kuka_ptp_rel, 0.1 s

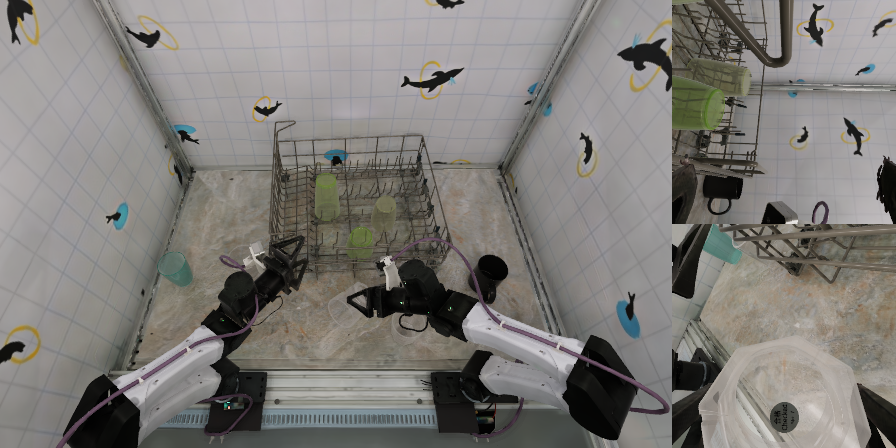R joints 48 60 30 -3 -19 39, 179 -28 159, 29 80 -52, 46 -60 -65, 71. L joints -36 48 15 31 4 -91, 258 110 240, 78 -63 -2, 3 0 100, 95. Camera -171 15 971, 57 2 -82, 0 -100 -2

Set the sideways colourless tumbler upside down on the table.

R: PTP_REL {A1 0.87, A2 1.19, A3 1.16, A4 -1.85, A5 1.24, A6 -3.36}
R: GRIP(65.3)
L: PTP_REL {A1 -0.01, A2 0.14, A3 0.00, A4 0.09, A5 0.03, A6 0.00}
L: GRIP(95.8)
